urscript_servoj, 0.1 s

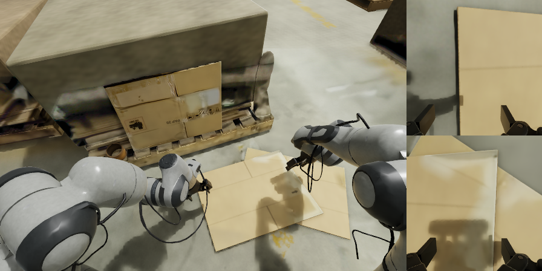R joints 13 18 -14 -129 37 145 -53, 551 -359 89, 9 26 -96, 37 -90 -21, 88. L joints -17 5 -18 -150 -27 165 -30, 390 109 92, 9 -24 -97, 32 -91 26, 88. Camera -15 7 1012, 64 9 -76, 5 -100 -7
servoj([0.2273, 0.3122, -0.2513, -2.2488, 0.6437, 2.5268, -0.9307]) # right
rq_move(0) # right
servoj([-0.3010, 0.0932, -0.3152, -2.6196, -0.4724, 2.8790, -0.5153]) # left
rq_move(0) # left

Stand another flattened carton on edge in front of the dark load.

servoj([0.2662, 0.3534, -0.2822, -2.2523, 0.5451, 2.5386, -0.8302]) # right
servoj([-0.3907, 0.1868, -0.2634, -2.5688, -0.2598, 2.8722, -0.7607]) # left
rq_move(1) # left
